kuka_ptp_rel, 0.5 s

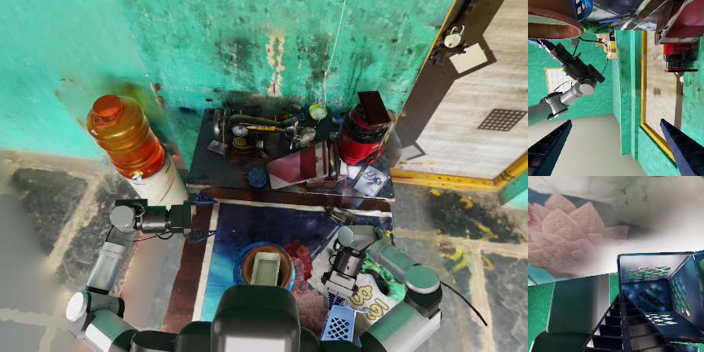R joints -71 -70 86 -88 -124 88 -44, 188 -257 95, -62 23 -75, -36 -93 1, 2. L joints -32 58 -11 -82 135 72 -11, 428 142 288, 17 -95 -24, 99 17 0, 103. Camera 25 -50 1274, 50 3 -87, 4 -100 -1

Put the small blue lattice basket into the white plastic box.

R: PTP_REL {A1 -2.65, A2 -4.10, A3 -1.72, A4 -5.13, A5 -1.06, A6 1.50, A7 0.08}
R: GRIP(0.0)
L: GRIP(103.4)
